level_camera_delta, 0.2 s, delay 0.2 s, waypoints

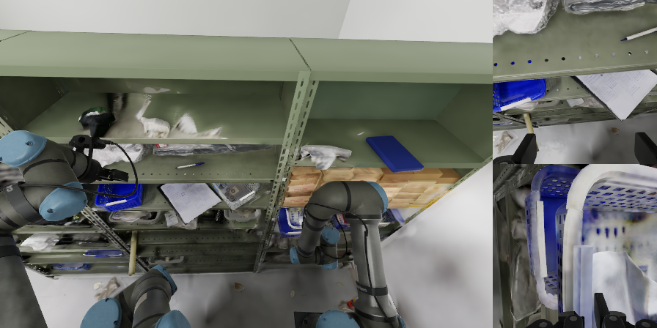R 416 1131 588, -4 81 59, -4 -59 81, 13. L -446 550 451, 3 87 49, 100 0 -5, 88. Camera 1361, 2 72 70, 100 -3 0

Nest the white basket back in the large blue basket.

R485502498500500500487
